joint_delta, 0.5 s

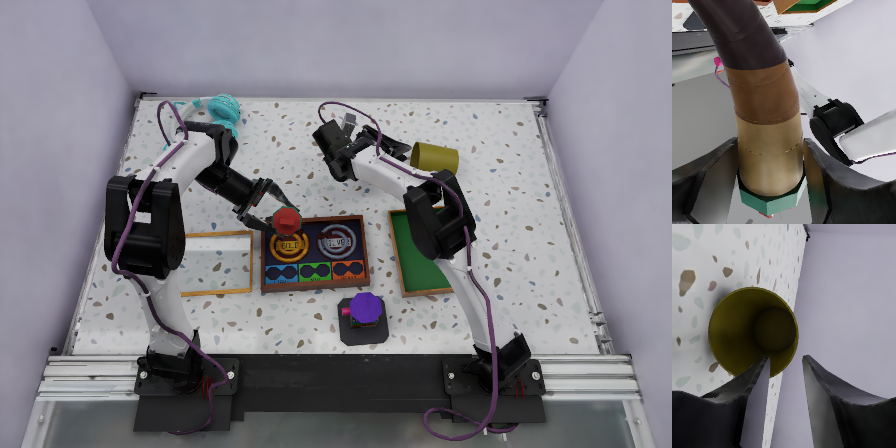R joints 35 144 118 -39 70 -23, 503 -150 95, 65 -69 -32, 18 -26 95, 30. L joints -8 112 85 -81 55 -42, 267 111 174, -30 -79 -54, 76 -54 36, 49. Camera -170 24 964, 48 -1 -88, 0 -100 1

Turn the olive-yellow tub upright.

R487499479535529469499 L500500500500500500458
